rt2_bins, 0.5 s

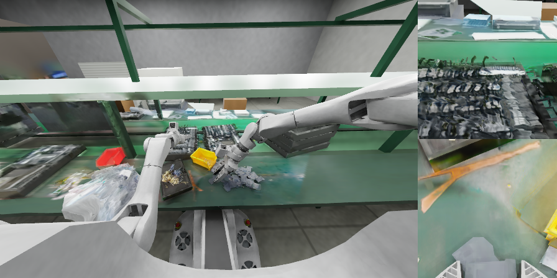R 223 -19 17, 3 50 -86, 100 -6 0, 49. L 514 206 121, 90 -3 -44, -3 -100 2, 119. Base. Camera -234 24 570, 84 -1 -54, -3 -100 -2

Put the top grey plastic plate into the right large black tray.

0 127 128 128 128 128 128 180 128 128 128 128 128 128 2 128 128 128
